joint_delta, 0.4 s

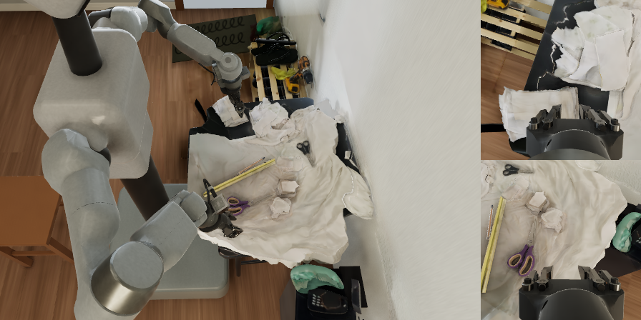R joints 61 29 -138 133 104 -5 31, 346 -204 155, 41 22 -88, 47 -88 0, 46. L joints 52 -29 5 -107 -124 32 -71, 359 339 62, 16 7 -98, 40 -91 0, 35. Camera 347 -623 1239, 1 52 -85, 100 -1 0

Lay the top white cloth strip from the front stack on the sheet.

R500500500500500500500501 L476521549506502477532499
